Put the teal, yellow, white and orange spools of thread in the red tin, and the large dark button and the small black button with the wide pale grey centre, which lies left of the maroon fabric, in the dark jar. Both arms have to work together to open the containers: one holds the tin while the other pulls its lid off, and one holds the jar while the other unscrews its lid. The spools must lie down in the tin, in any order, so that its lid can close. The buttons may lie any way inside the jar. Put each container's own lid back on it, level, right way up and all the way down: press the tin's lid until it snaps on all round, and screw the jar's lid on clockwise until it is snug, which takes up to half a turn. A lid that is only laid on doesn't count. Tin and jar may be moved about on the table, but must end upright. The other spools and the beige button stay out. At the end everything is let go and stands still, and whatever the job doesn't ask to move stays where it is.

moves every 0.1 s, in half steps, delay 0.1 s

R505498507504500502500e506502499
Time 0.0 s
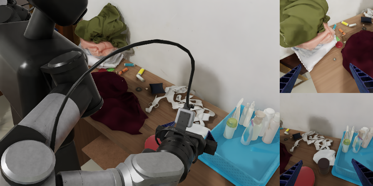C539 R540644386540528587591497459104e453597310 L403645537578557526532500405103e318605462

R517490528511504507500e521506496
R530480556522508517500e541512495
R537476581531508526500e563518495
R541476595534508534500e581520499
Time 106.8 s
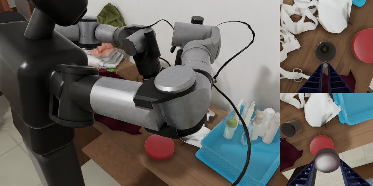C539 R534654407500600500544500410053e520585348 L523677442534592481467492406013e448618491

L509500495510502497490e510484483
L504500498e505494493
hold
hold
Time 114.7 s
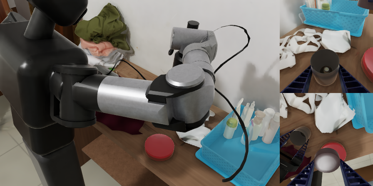C539 R533665422498600501542502409053e526591360 L530689440589534471469499405053e416654500

R474578604496496496490e517530611
R482548564496498496490e506516573
R495516524e501504528
R504502504
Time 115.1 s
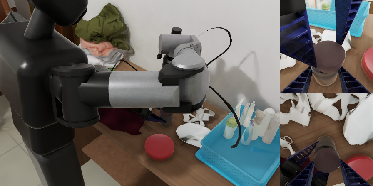C539 R528678440500600499544499410053e530596379 L530689440589534471469499405053e416654500

hold
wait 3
R502502502
R502508500
R500514500
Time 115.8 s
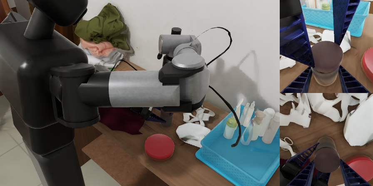C539 R529679440500600499544499410053e530597379 L530689440589534471469499405053e416654500

R498518500
R498514498
R500510496
R500512496
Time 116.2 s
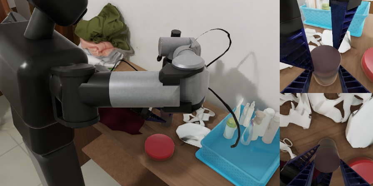C539 R529681441500600499544500410053e530598380 L530689440589534471469499405053e416654500

R500516496
R500516496
R500514496
R500514496
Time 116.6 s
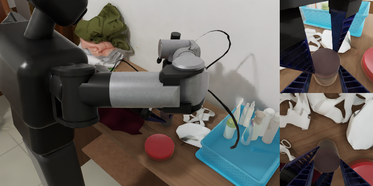C539 R529683441500600500544500410053e530598379 L530689440589534471469499405053e416654500

R500514496
R500514496
R500514496
R500510496
R500508496
R500504496
R500502496500534500490
R500502496500570500490
R500502496500580500490
R500506496500578502490
